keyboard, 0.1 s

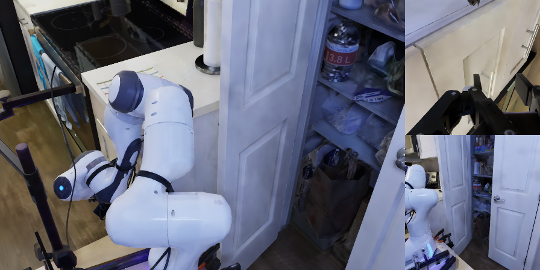R -334 1124 1102, 25 68 69, -64 65 -41, 46. Camera 877, 0 63 78, 100 0 0

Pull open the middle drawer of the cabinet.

> a3 f5 w5 i1 q1 x16
